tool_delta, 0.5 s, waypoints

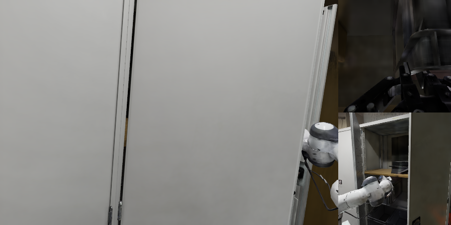R 100 359 1168, -71 56 42, -52 -1 -86, 16. Camera 652, 1 9 100, 100 -9 0

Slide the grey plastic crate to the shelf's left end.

R491516508501499499484
